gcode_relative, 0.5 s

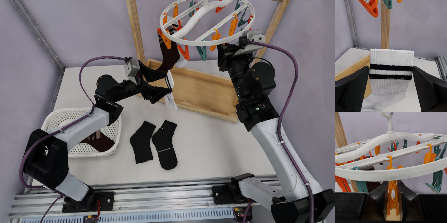R 377 -220 456, 95 19 26, 20 -98 -1, 14. L 339 -33 335, 21 -95 22, -98 -20 7, 72. Camera -126 -29 888, 52 -1 -85, -5 -100 -2

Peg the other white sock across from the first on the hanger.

T1 G91 G1 X-0.2 Y-0.1 Z-0.3 A0.0 B0.0 C0.0 S0.0
T2 G91 G1 X2.5 Y-57.9 Z5.3 A-7.2 B-2.2 C-1.5 S66.8
